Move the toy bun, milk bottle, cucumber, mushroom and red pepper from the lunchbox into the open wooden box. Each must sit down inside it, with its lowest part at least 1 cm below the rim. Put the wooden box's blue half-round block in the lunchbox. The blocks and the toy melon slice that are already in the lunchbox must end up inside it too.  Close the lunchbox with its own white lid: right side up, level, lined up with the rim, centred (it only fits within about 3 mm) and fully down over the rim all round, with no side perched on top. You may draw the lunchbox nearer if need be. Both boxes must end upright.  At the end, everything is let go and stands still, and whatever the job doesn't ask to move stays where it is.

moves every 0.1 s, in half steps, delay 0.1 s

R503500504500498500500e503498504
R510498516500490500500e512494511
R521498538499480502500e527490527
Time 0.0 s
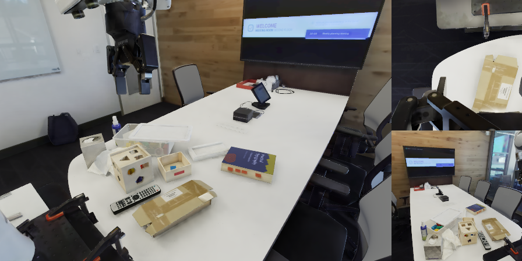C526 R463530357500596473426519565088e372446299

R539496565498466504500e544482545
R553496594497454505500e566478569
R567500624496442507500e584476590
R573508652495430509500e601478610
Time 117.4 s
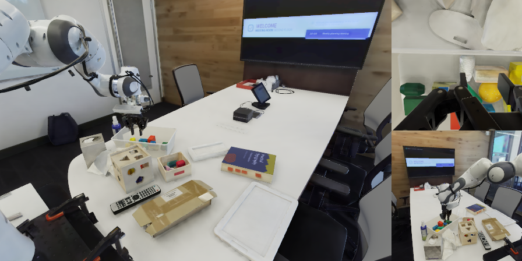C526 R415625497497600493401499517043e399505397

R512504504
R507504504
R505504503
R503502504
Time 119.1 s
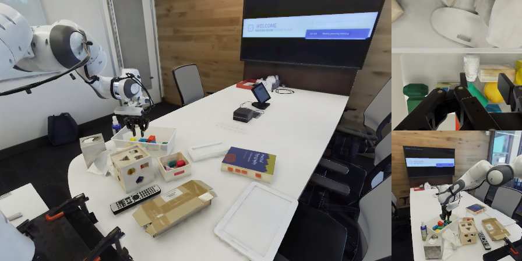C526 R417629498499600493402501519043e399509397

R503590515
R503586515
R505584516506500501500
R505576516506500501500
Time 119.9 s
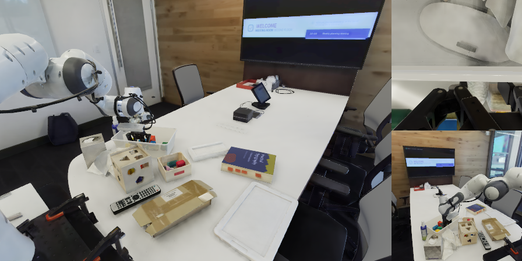C526 R416650497500600491402501518043e399527399

R506518514506502501500
R507516513
R505518512
R505518512
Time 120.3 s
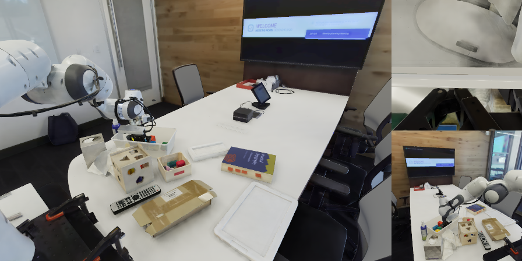C526 R416653498500600492402501518043e399531399

R506520510
R506520510
R506514505
R505508503504502502500
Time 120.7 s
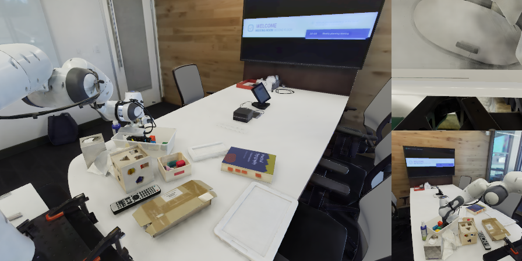C526 R416655497500600491402501518043e399533398

R504504504
R504504504
R504504504
R504504504
R504504504
R504504504
R504504504
R502502505
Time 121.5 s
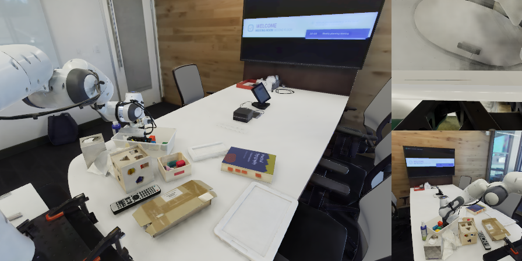C526 R417656497500600492402501519043e399534398

R498502504
R495500502
R495500502
hold
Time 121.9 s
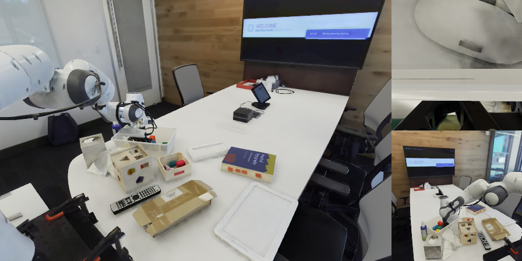C526 R417656498499600493402500519043e400534398

hold
hold
hold
hold
R501498498500500500460
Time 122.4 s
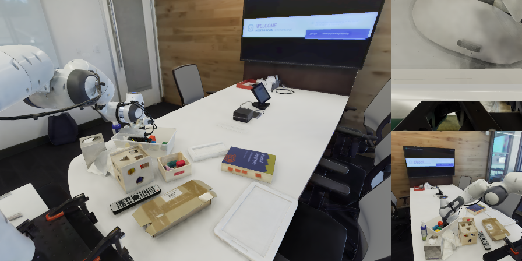C526 R417656498499600493402500519043e400534398

R501498498500498500460
R501498498500498500461
R499498497500498500468
R499498497500498500469
